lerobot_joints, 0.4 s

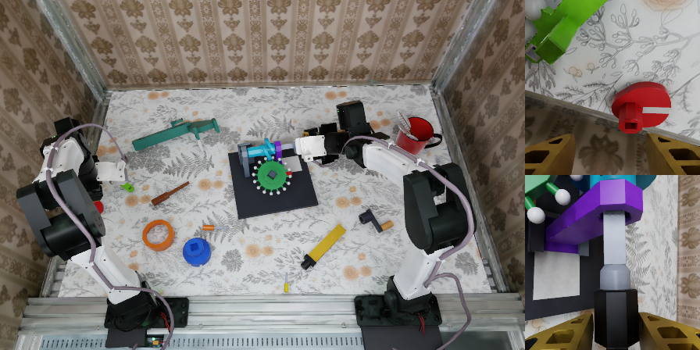R joints 14 102 66 -9 -27 -85, 424 -105 119, 46 60 -65, 75 13 65, 27. L joints 22 103 74 -50 -11 100, 319 488 77, 8 24 -97, -95 -27 -14, 44. Camera -161 0 965, 50 2 -87, 0 -100 -2
{"right_j1.pos": 13.7, "right_j2.pos": 102.5, "right_j3.pos": 65.7, "right_j4.pos": -9.4, "right_j5.pos": -27.2, "right_j6.pos": -84.6, "right_grip.pos": 29, "left_j1.pos": 22.0, "left_j2.pos": 103.2, "left_j3.pos": 74.2, "left_j4.pos": -50.2, "left_j5.pos": -10.8, "left_j6.pos": 99.5, "left_grip.pos": 47}

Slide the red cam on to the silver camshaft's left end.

{"right_j1.pos": 13.7, "right_j2.pos": 102.5, "right_j3.pos": 65.7, "right_j4.pos": -9.4, "right_j5.pos": -27.2, "right_j6.pos": -84.6, "right_grip.pos": 27, "left_j1.pos": 23.3, "left_j2.pos": 104.9, "left_j3.pos": 73.5, "left_j4.pos": -51.0, "left_j5.pos": -14.5, "left_j6.pos": 100.4, "left_grip.pos": 47}
